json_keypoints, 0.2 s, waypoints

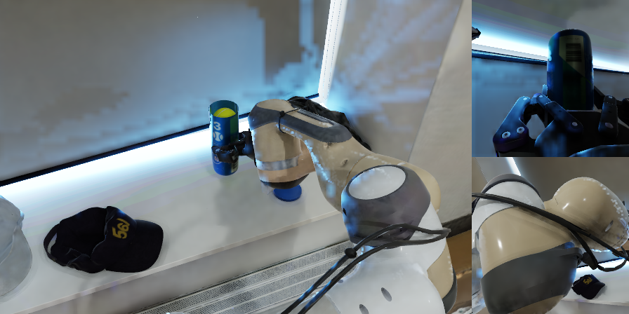R 718 -200 145, 74 51 -43, -56 83 0, 73. Camera -185 1 907, 73 -19 -66, -25 -97 0
{"arm": {"points": [629.1, -260.5, 196.9, 744.7, -238.3, 144.8, 692.1, -161.1, 144.7]}}

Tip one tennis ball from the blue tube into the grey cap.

{"arm": {"points": [599.0, -225.9, 250.2, 699.2, -201.8, 178.2, 657.1, -140.2, 179.0]}}
